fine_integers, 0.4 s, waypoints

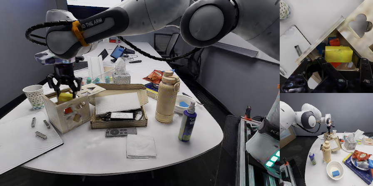R 786 276 130, 14 3 -99, -75 -65 -13, 58. Camera 195 554 443, 50 -74 -45, -82 -57 5
78597,27596,13040,-27720,12703,-1771,5799

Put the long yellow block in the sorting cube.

79592,28343,11415,-27423,12324,-1685,1772
